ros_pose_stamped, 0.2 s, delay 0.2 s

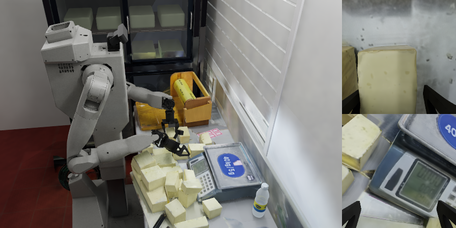R 437 -237 134, 76 3 -64, 34 -87 36, 89. L 399 48 59, -2 -26 -96, -100 2 2, 68. Camera 167 -1532 1306, 12 82 -56, 99 -15 0
right_pose: {position: {x: 0.4374, y: -0.2373, z: 0.1340}, orientation: {x: 0.875, y: 0.239, z: 0.411, w: 0.096}}
right_gripper: {position: 0.0892}
left_pose: {position: {x: 0.3988, y: 0.0477, z: 0.0590}, orientation: {x: 0.694, y: -0.708, z: 0.086, w: 0.101}}
left_gripper: {position: 0.0680}

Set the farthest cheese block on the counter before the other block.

right_pose: {position: {x: 0.4361, y: -0.2371, z: 0.1318}, orientation: {x: 0.875, y: 0.239, z: 0.411, w: 0.096}}
left_pose: {position: {x: 0.4020, y: 0.0506, z: 0.1467}, orientation: {x: 0.696, y: -0.706, z: 0.089, w: 0.098}}
left_gripper: {position: 0.0900}
